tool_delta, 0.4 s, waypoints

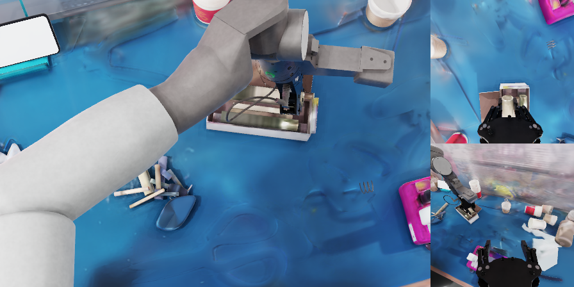R 447 711 185, -45 57 69, 84 1 54, 70. L 129 915 297, 24 97 -3, -13 0 -99, 24. Camera 973, 0 97 24, 100 0 0

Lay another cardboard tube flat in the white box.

L500500500500500501515
